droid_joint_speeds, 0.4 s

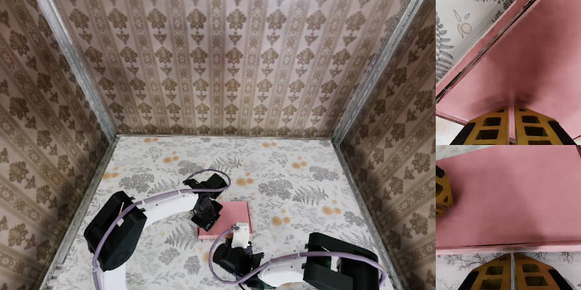R joints 69 100 33 11 39 57, 220 -35 16, 75 18 -64, 6 -98 -20, 0. L joints -42 109 73 -44 6 -95, 274 37 42, 5 -20 -98, 79 -59 16, 0. Camera -81 7 856, 67 2 -74, 3 -100 0

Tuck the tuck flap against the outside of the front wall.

[-0.01, 0.00, 0.00, 0.01, 0.00, 0.00, 1.00, 0.00, 0.00, 0.00, 0.00, 0.00, 0.00, 1.00]
